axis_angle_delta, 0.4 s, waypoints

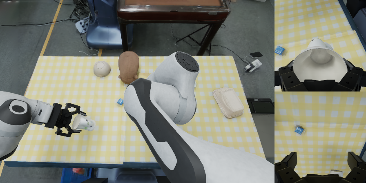R 428 -61 270, -1 38 -92, -100 0 1, 85. L 373 198 187, -10 -67 -73, -97 23 -9, 67. Camera 228 -60 867, 40 -1 -92, -3 -100 0

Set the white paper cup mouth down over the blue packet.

right position: 5.6 10.3 -1.9; rotation: 1.00 -0.04 -0.04 12.9
left position: 8.7 0.5 1.7; rotation: -0.95 0.22 0.20 28.2; gripper: 6.6
